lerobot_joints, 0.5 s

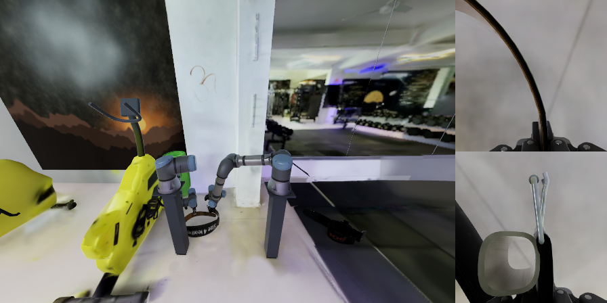R joints -21 -192 -60 -18 90 10, 358 155 93, 0 -1 -100, 85 -53 0, 9. L joints -70 -200 -106 36 90 -92, 304 352 89, 1 0 -100, 93 36 1, 8. Camera -751 -82 1202, 94 5 -34, 5 -100 -2
{"right_j1.pos": -21.4, "right_j2.pos": -191.6, "right_j3.pos": -60.5, "right_j4.pos": -18.3, "right_j5.pos": 90.1, "right_j6.pos": 10.5, "right_grip.pos": 11, "left_j1.pos": -70.1, "left_j2.pos": -199.9, "left_j3.pos": -105.5, "left_j4.pos": 35.7, "left_j5.pos": 89.9, "left_j6.pos": -91.9, "left_grip.pos": 9}

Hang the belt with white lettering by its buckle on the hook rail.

{"right_j1.pos": -21.6, "right_j2.pos": -189.7, "right_j3.pos": -62.6, "right_j4.pos": -17.9, "right_j5.pos": 90.1, "right_j6.pos": 10.3, "right_grip.pos": 0, "left_j1.pos": -70.4, "left_j2.pos": -198.4, "left_j3.pos": -107.3, "left_j4.pos": 35.9, "left_j5.pos": 89.9, "left_j6.pos": -92.1, "left_grip.pos": 0}
